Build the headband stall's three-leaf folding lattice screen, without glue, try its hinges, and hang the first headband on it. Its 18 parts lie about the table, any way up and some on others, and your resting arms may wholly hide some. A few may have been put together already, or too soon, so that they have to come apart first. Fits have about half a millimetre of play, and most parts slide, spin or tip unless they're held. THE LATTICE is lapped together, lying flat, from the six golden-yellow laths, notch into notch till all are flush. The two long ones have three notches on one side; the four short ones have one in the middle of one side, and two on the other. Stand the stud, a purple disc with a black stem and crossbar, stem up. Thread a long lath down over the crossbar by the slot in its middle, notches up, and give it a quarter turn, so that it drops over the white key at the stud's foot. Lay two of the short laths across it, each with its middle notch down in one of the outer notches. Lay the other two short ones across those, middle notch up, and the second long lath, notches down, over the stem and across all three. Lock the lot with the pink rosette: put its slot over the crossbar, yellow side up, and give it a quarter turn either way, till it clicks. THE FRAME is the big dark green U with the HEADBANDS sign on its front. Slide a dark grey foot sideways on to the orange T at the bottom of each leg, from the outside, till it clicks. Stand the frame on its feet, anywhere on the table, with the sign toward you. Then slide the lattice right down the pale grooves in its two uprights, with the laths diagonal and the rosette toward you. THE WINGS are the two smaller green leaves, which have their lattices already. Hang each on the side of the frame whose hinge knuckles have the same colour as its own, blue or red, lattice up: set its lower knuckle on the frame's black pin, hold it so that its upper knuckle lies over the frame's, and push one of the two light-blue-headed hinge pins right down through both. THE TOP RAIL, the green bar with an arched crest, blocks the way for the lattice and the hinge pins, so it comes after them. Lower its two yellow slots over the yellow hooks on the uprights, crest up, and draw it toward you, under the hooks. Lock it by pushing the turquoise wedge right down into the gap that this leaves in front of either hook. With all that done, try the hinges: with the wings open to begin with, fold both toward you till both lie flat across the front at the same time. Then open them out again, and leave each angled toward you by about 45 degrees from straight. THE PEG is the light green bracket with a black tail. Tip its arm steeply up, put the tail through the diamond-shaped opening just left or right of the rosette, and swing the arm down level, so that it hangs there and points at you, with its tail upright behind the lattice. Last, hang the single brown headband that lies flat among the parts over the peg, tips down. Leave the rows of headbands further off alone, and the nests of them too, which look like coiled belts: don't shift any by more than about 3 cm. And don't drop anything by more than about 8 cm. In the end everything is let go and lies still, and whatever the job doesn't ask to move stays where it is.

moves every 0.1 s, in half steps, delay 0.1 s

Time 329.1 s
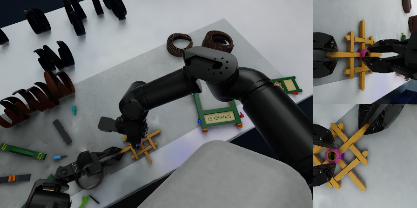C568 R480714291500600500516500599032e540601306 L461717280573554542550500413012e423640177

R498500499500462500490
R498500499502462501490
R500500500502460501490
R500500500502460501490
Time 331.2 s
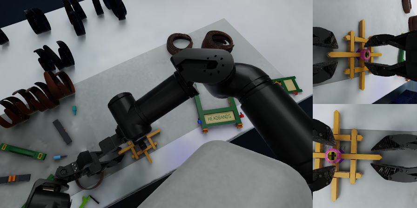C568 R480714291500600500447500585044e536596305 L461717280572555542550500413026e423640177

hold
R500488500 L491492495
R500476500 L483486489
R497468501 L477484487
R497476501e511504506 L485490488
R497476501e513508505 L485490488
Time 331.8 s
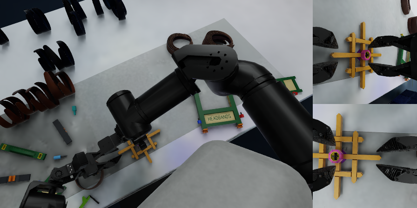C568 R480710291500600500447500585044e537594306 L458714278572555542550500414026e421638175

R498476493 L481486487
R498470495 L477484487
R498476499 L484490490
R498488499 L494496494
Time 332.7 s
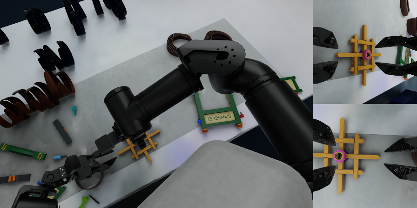C568 R480704291500600500447500585044e538593307 L454711276572555542550500413026e419635172

L466476511496470501520
L459474508495466502515
L461472509496466501506
L461478507496466501500
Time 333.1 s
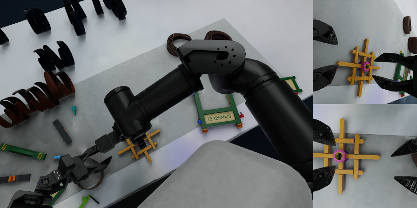C568 R480704291500600500447500585044e538593307 L447707278562556555567498426045e417631166

L461484509495466502500
L462488510495464502500
L462490512496464501500
L461494509496466501500e516504478
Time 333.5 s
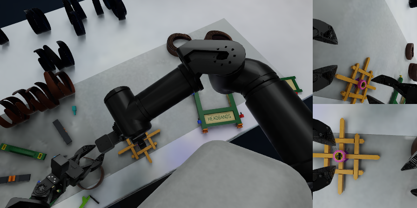C568 R480704291500600500447500585044e538593307 L439704281545558568585496447046e417627160

L460496511495466502500e522512480
L461496513496464501500
L461494513496464499500
L462496512496464501500
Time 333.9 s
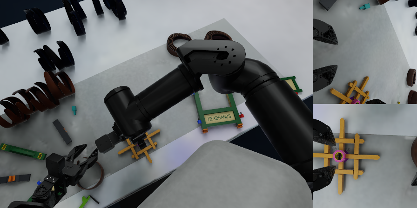C568 R480704291500600500447500585044e538593307 L430703283526562574595496470046e420628157

L461496513496464501500
L463496514496464501500
L460496515497464501500
L462492518498464499500
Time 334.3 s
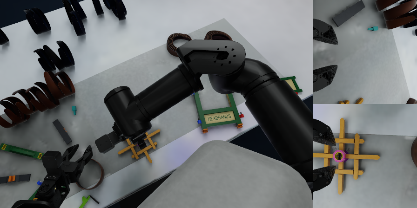C568 R480704291500600500447500585044e538593307 L421704285505565576600496497046e425633157

L460494517498464499500
L460494517497464501500
L460498517496464501500
L462502518498464499500
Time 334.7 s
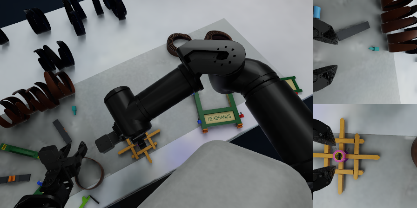C568 R480704291500600500447500585044e538593307 L412704287484568572597497524046e432641161

L459506519498464499500
L463516514496466499500e551544548
L469514514498472499500e545536546
L477512511498476499500
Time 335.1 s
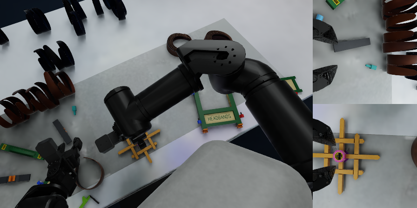C568 R480704291500600500447500585044e538593307 L404705290467569565589499547046e440649169

L487508506498488499500
L489506507498490499500
L486510503497488501500
L489508507500490500500
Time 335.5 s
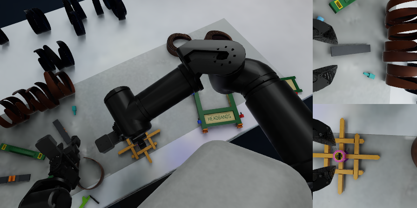C568 R480704291500600500447500585044e538593307 L401707291460570559583500556046e445652174

L492508505500492500500
L492506504498492499500
L492506504498492499500
L492506505500492500500
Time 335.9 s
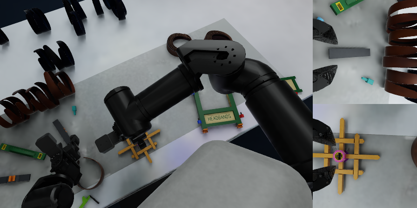C568 R480704291500600500447500585044e538593307 L399709291457570556579500561046e447653177

L490506503500492500500
L497504503
hold
hold
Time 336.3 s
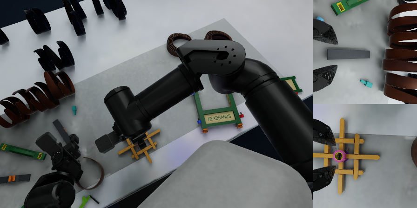C568 R480704291500600500447500585044e538593307 L398709292455570555577500564046e448654179

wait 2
L493510508
L486520514
L489522517
L492520516
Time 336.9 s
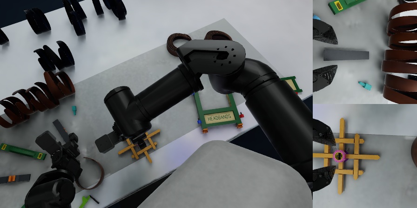C568 R480704291500600500447500585044e538593307 L396712294454570554577500564046e447654181

L493514514
L497508508
L498508506
L498508506
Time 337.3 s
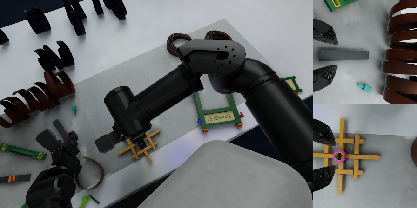C568 R480704291500600500447500585044e538593307 L394714296454570554577500564046e447654183

L497508508
L497508508
L497508508e487496506
L497508508e485496505
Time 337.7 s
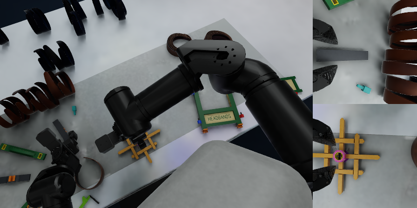C568 R480704291500600500447500585044e538593307 L393716297454570555577500564046e446654184

L497506503497500501460
L500502500498500499460
L502502501500500500464
L502502501500500500475
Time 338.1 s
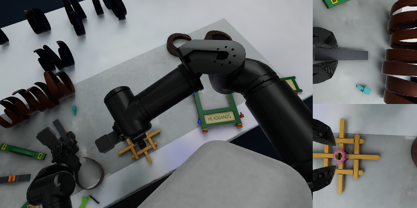C568 R480704291500600500447500585044e538593307 L393716298454571554576500565026e444654185

L502502501500500500475
L504500499500500500475
hold
hold
hold
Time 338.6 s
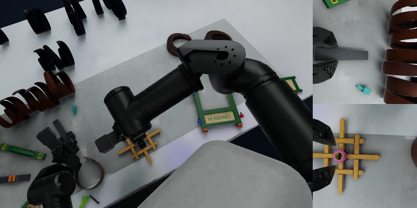C568 R480704291500600500447500585044e539593307 L393716298454570554576500565026e445654185

hold
R504502484492504499500e508508503
R509504440470514500500e527528508
R517502383442528502500e555554514
R513482347420540505500e584576514
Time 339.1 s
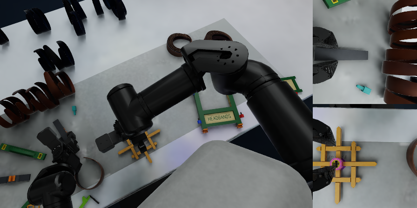C568 R481704282500599485453513587044e543597308 L393716298454570554576500565026e445654185

R506448343404548507500e608592507
R492410369398554512500e628596493
R491384424398560516500e644590480
R493370485405562521500e650574468
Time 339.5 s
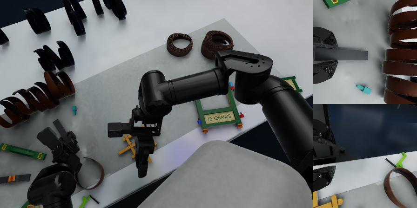C568 R482690254478567429479568570044e565613308 L393716298454570554576500565026e445654185

R509378539418560519500e645554457
R522392574433556520500e632534454
R532416586451548518500e612516456
R536442577465536513500e583506464
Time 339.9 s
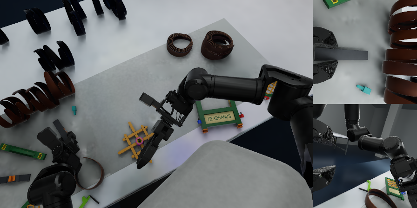C568 R484665263440517422488594530044e592623301 L393716298454570554576500565026e445654185

R525466548480520508500e549502477
R510488519492508504500e519502490
R501496504
hold
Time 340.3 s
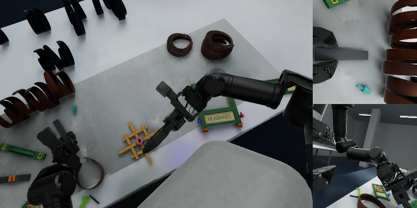C568 R488659271430505429486597520044e602623297 L393716298454570554576500565026e445654185

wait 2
R494498498499502502500e501504496
R480492491495508502500e502514488
R460484481489514507500e502530477
R442474477482520508500e500544464
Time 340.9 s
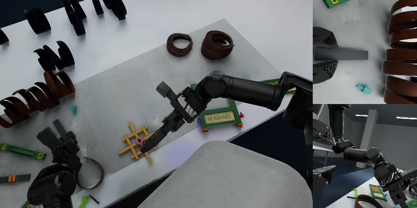C568 R485658271427502432486597519044e603625295 L393716298454570554576500565026e445654185

R432468482474528507500e501556449
R430466494468536505500e507560434
R435470510462542499500e511562419
R445480529454546492500e515560406
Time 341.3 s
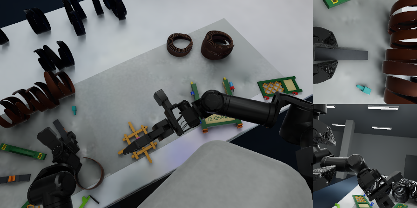C568 R471651270413489452485599504044e604635284 L393716298454570554576500565026e445654185

R464500546445546486500e517554395
R486526557439546480500e520546386
R508552560437544475500e524534381
R532572548436538472500e525520379
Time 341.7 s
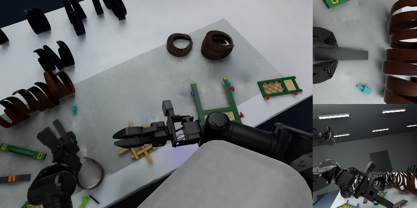C568 R464654281401489489493595469044e607645264 L393716298454570554576500565026e445654185

R548588532434530472500e525510384
R558592517436526472500e522500393
R561586501445520476500e522492406
R556570486453514483500e518488421
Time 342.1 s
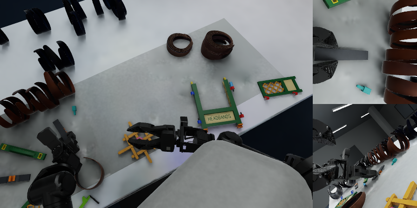C568 R474671287401511510501572431044e612647242 L393716298454570554576500565026e445654185

R545554487464510487500e512488443
R528532489477506492500e507492464
R510510495492502497500e502496484
hold
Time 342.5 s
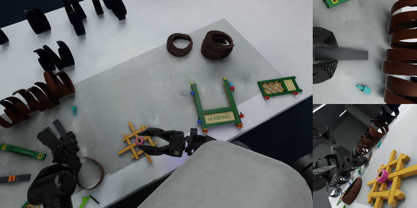C568 R482681285403521512502555417044e614645232 L393716298454570554576500565026e445654185

hold
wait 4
L515484499503516503490
L529468498508530507490
L530462494509536510490
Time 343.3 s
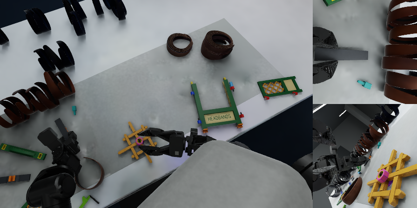C568 R482681285403521512502555417044e614645231 L395714298457569559581500559026e443652182

L532464493509536510490
L533466491509536510490
L535468491507536509490
L535472491507536509490
